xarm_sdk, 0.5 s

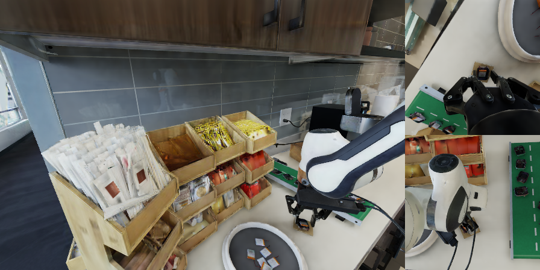R 368 -44 31, 0 0 -100, 77 64 0, 48. Camera 167 491 528, 81 -49 -32, -53 -85 -4
arm.set_servo_cartesian([367.9, -44.2, 30.9, -180.0, 0.0, 129.8])
arm.set_gripper_position(460)

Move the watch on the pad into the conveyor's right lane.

arm.set_servo_cartesian([368.7, -43.4, 19.3, -180.1, 0.0, 129.8])
arm.set_gripper_position(465)
